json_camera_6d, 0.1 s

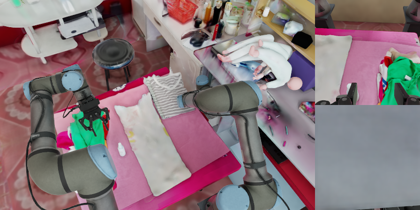R 321 43 1699, 21 62 76, 46 62 -63, 11. L -262 124 1150, 36 90 22, -86 42 -29, 55. Camera 1469, 0 -58 -81
{"right": {"position": [0.321, 0.043, 1.699], "rotation": [0.864, -0.478, 0.156, 0.459, 0.623, -0.633], "gripper": 0.011}, "left": {"position": [-0.262, 0.124, 1.150], "rotation": [0.357, 0.086, -0.930, -0.861, 0.418, -0.292], "gripper": 0.055}}

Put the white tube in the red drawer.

{"right": {"position": [0.321, 0.041, 1.697], "rotation": [0.865, -0.473, 0.165, 0.460, 0.620, -0.636], "gripper": 0.034}, "left": {"position": [-0.262, 0.124, 1.150], "rotation": [0.356, 0.086, -0.931, -0.861, 0.417, -0.291], "gripper": 0.055}}
